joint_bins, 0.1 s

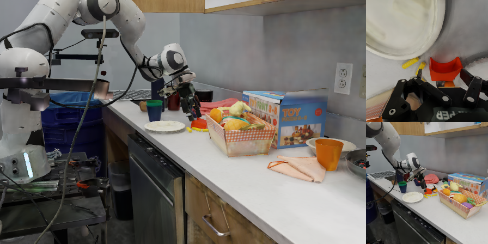R joints 28 40 -6 -92 -26 136 87, 684 230 37, 23 -28 -93, 71 70 -3, 88. Camera 90 -1118 372, 36 91 -23, 93 -37 0

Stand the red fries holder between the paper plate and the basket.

128 128 128 128 128 128 128 255
